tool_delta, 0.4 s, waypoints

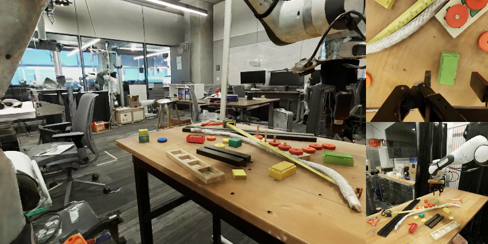R 386 131 510, -1 100 -2, 40 2 92, 53. Camera 227, -1 20 98, 100 3 0

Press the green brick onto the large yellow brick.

R488512516497500508499
